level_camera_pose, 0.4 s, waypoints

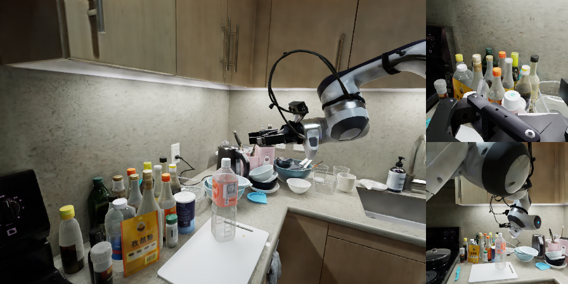R 123 131 681, -97 17 15, 15 0 99, 88. Camera 520, 1 21 98, 100 -3 0
R531533420403517515515500599088

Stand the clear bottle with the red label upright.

done
